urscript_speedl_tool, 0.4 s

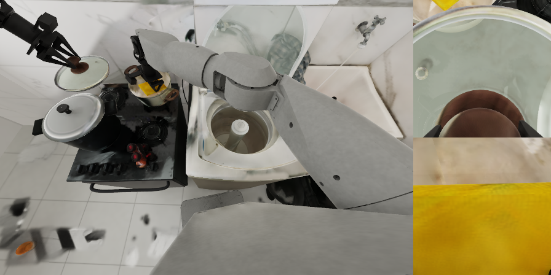R -274 510 526, -21 98 4, -65 -17 74, 69. L -488 332 460, 50 87 0, 0 0 -100, 46. Base. Head -12 66. Camera 555, 1 91 42, 100 -1 0

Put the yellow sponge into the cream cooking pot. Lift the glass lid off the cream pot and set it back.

speedl(in_tool([0.001, -0.020, 0.076, 0.02, 0.02, 0.01]), a=5) # right
rq_move(26) # right
speedl(in_tool([0.000, 0.000, 0.000, 0.00, 0.00, 0.00]), a=5) # left
rq_move(154) # left
set_base([0.000, 0.000, 0.000])
set_head([0.00, 0.00])
